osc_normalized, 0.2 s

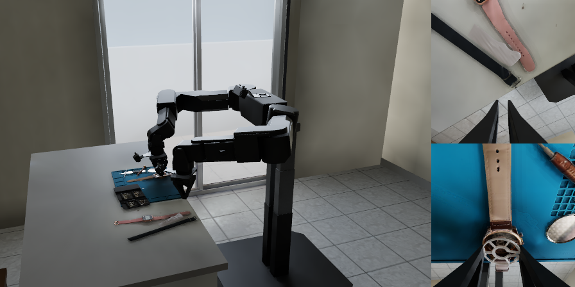R 560 -62 28, -10 0 -100, -1 -100 0, 42. L 555 343 105, -1 0 -100, -57 -82 0, 11. Base. Camera 898 1687 805, -30 -89 -34, -95 32 0

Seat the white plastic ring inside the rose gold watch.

[0.002, -0.001, -0.014, -0.001, -0.004, -0.001, 0.21, 0.000, 0.000, 0.000, 0.000, 0.000, 0.000, 0.79, 0.000, 0.000, 0.000]
